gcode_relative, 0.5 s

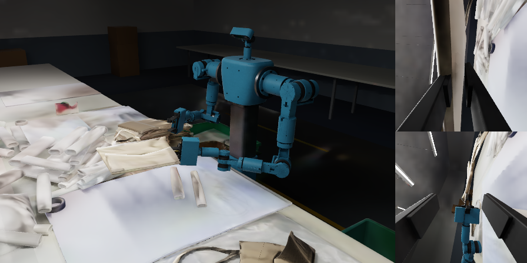R 412 -158 308, 80 60 8, 17 -9 -98, 60. L 571 72 269, 90 -42 11, 8 -9 -99, 13. Camera 1339 1476 951, -53 -78 -34, -83 56 0

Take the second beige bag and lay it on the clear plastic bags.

T1 G91 G1 X0.0 Y0.0 Z0.0 A0.0 B0.0 C0.0 S59.9
T2 G91 G1 X-14.7 Y275.7 Z-96.8 A1.3 B7.6 C28.8 S0.0
